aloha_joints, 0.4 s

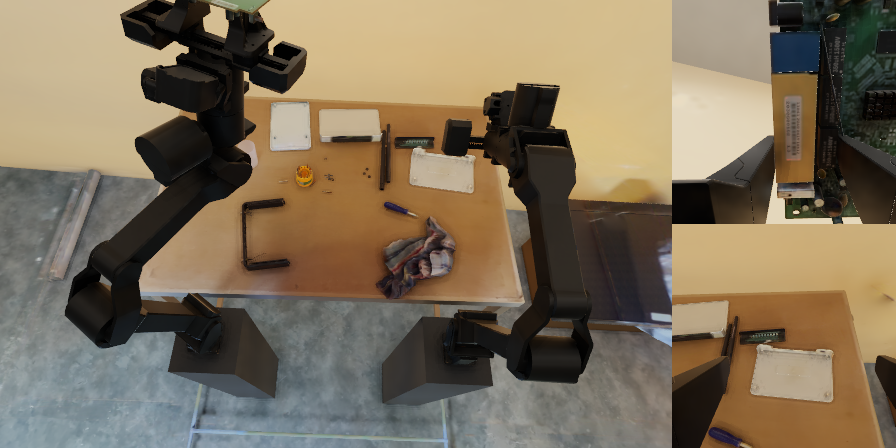R joints -1 70 74 -43 -1 0, 354 -273 292, 78 0 -63, -1 -100 -2, 86. L joints -34 74 75 74 -1 16, 211 129 667, 22 -14 97, -32 -94 -6, 30. Camera -164 3 890, 46 0 -89, 4 -100 2
[-0.599, 1.287, 1.303, 1.297, -0.009, 0.273, 0.35, -0.013, 1.216, 1.295, -0.758, -0.013, 0.007, 1.00]

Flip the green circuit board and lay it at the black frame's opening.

[-0.598, 1.341, 1.312, 0.975, -0.009, 0.138, 0.00, -0.013, 1.216, 1.295, -0.758, -0.013, 0.007, 1.00]
